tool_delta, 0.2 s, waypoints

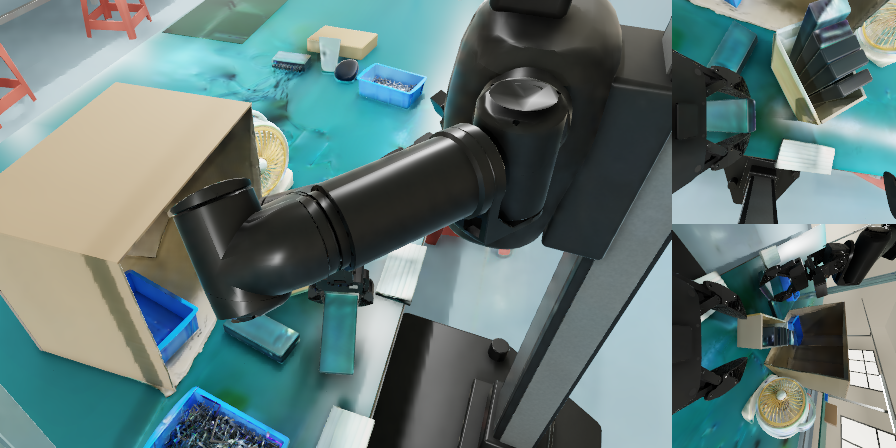R 98 708 854, -83 42 -36, -40 -1 92, 74. L 14 800 620, 2 96 28, 100 0 -8, 64. Camera 872, 0 69 73, 100 0 0

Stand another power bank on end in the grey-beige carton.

R500500500500500500501 L502497481502519494479
